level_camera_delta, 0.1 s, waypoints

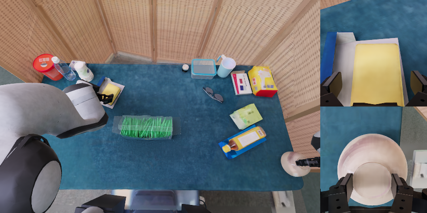R 643 735 28, 0 100 -1, 100 0 2, 46. L -286 767 381, 27 75 60, 91 0 -41, 82. Camera 841, 1 93 37, 100 -1 0

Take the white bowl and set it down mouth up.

R419440507501503529460 L551433448506524484500
